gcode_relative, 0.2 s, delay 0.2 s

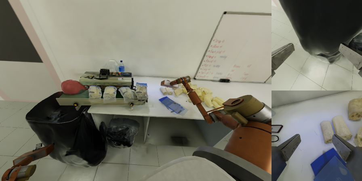R 764 -699 162, 73 -22 -65, -42 -89 -17, 58. L 666 468 -84, 76 0 -65, 0 -100 0, 84. Base. Head -23 34. Camera 109 -23 691, 74 -35 -57, -40 -92 3

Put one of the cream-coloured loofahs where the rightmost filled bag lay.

T1 G91 G1 X11.0 Y-20.7 Z-6.9 A-2.8 B1.4 C2.9 S57.6
